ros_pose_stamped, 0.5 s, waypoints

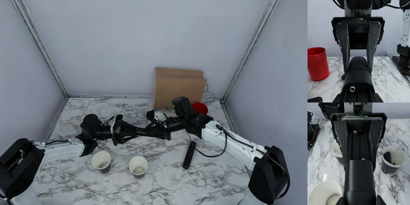R 303 -25 253, 0 90 -44, 100 -1 -1, 33. L 303 37 242, -1 -100 2, -100 1 2, 35. Camera -88 -29 853, 68 -2 -73, -1 -100 2
right_pose: {position: {x: 0.3027, y: -0.0245, z: 0.2531}, orientation: {x: -0.606, y: -0.596, z: -0.371, w: 0.374}}
right_gripper: {position: 0.0331}
left_pose: {position: {x: 0.3032, y: 0.0366, z: 0.2419}, orientation: {x: 0.498, y: -0.494, z: 0.497, w: 0.511}}
left_gripper: {position: 0.0350}

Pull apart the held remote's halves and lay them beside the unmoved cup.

right_pose: {position: {x: 0.2992, y: -0.0372, z: 0.2867}, orientation: {x: -0.607, y: -0.598, z: -0.363, w: 0.376}}
right_gripper: {position: 0.0000}
left_pose: {position: {x: 0.3003, y: 0.0484, z: 0.2110}, orientation: {x: 0.485, y: -0.498, z: 0.504, w: 0.512}}
left_gripper: {position: 0.0000}
